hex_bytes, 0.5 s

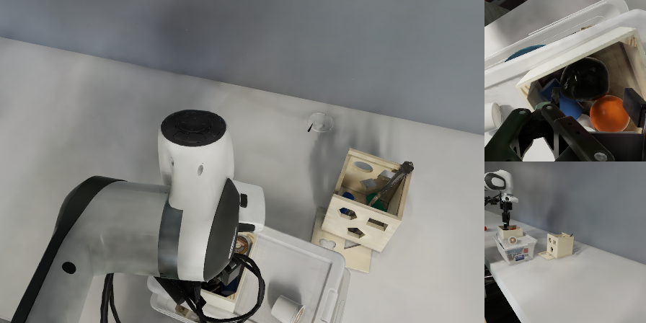R -68 675 243, -3 100 -8, -71 3 70, 66. Camera 869, -1 83 56, 100 1 0

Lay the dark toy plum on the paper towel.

8037FA8C58097F07FE3E8
